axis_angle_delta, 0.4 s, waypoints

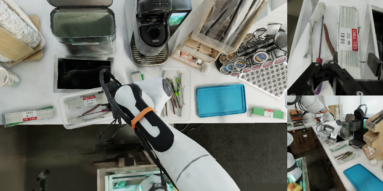R 483 265 75, -8 69 -72, 97 21 10, 55. Camera 447 205 891, 6 -16 -98, -2 -99 16

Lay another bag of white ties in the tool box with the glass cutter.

position: -3.8 16.1 2.6; rotation: 0.41 0.67 -0.62 5.4; gripper: 6.3
